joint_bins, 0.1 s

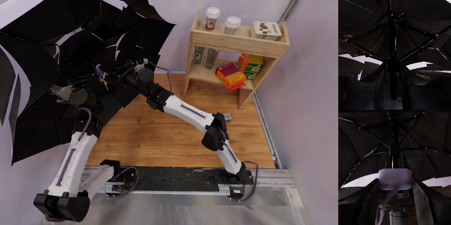R joints 58 129 129 13 -2 97, 319 281 436, 48 85 21, 1 24 -97, 48. L joints -5 53 55 14 -33 -78, 338 341 449, 85 48 22, -16 -15 97, 19. Camera -114 13 855, 51 2 -86, 2 -100 -1

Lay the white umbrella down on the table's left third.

128 128 128 128 128 128 16 128 128 128 128 128 128 95
